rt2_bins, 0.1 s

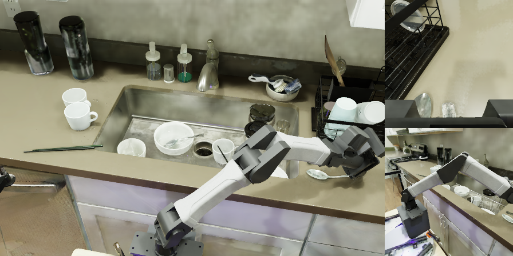R 386 -550 17, 45 -71 -54, -89 -43 -17, 29. Camera -551 -181 993, 72 14 -68, 19 -98 0

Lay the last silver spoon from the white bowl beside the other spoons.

0 128 128 140 125 126 128 154
